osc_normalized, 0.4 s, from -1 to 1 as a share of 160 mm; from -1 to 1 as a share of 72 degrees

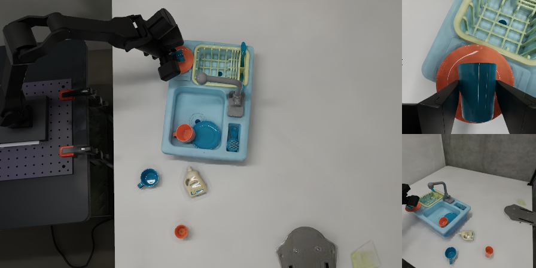R 471 170 146, 48 11 -87, 23 -97 0, 34. Camera 519 -348 1207, 1 24 -97, 100 -8 -1

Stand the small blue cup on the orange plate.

[0.003, -0.008, -0.045, 0.000, 0.000, 0.000, 0.25]
